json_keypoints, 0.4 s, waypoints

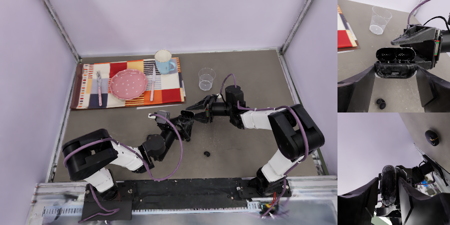R 280 -29 147, 22 94 -28, -58 -11 -81, 35. L 244 -2 150, 87 -50 1, -45 -78 42, 67. Camera -179 29 951, 50 3 -87, -1 -100 -5
{"right": {"points": [253.7, -140.8, 180.9, 295.4, -25.6, 169.7, 263.9, -31.5, 125.3]}, "left": {"points": [139.8, 57.5, 148.9, 224.1, -36.3, 169.0, 263.8, 32.1, 131.9]}}

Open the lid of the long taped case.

{"right": {"points": [264.7, -153.8, 174.1, 308.4, -39.2, 162.1, 276.2, -45.2, 116.9]}, "left": {"points": [139.8, 57.5, 148.7, 233.4, -20.4, 160.0, 254.6, 16.2, 140.3]}}
